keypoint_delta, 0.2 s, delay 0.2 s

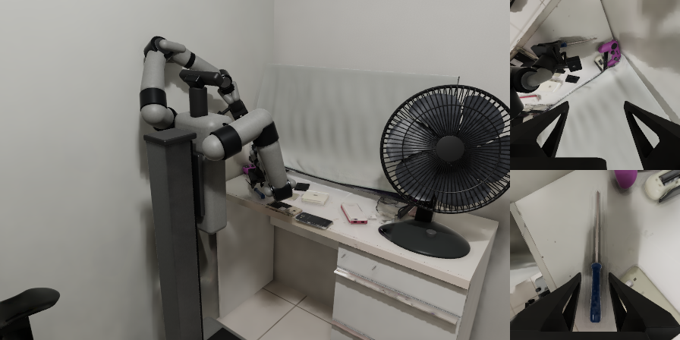R 9 676 1637, -19 87 45, 93 0 38, 44. L -46 385 1665, 34 84 43, -31 -33 89, 89. Camera 715, 0 34 94, 100 0 0

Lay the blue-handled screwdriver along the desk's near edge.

R500508502498500503507500503
